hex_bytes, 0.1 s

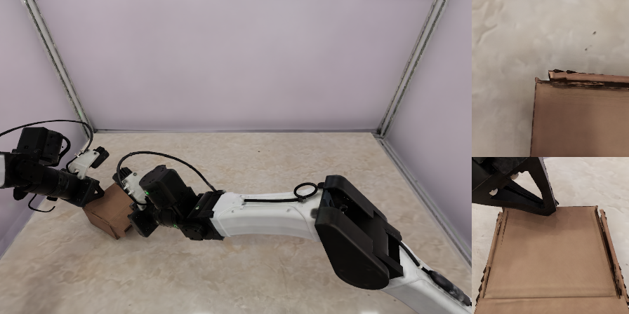R -245 487 387, -78 43 44, 49 0 87, 0. L -359 500 444, 23 83 51, 91 0 -41, 0. Camera 580, 0 65 76, 100 0 0

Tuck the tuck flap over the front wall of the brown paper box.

7B87FC7FF800800800FFF800800800800800800FFF
